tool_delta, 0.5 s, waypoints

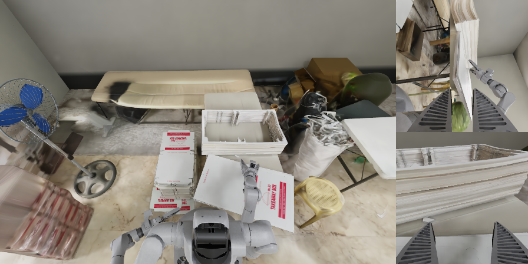R 367 1196 646, 26 56 79, 95 0 -32, 119. L -177 1215 309, 85 10 52, 15 -99 -5, 43. Camera 1262, -2 78 63, 100 3 0

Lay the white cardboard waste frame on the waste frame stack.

R506498528500498500500 L478481539489492486493
